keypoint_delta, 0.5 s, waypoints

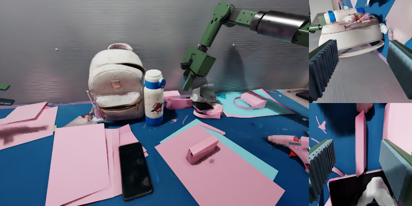R 128 267 524, -34 94 -5, -15 0 99, 46. L -456 208 349, 91 34 25, -36 93 5, 53. Base. Head 0 34. Camera 394, 0 57 82, 100 0 0

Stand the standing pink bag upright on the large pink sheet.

R487560501500500504500500495 L500500500502496500498504501 B500500500 E500500
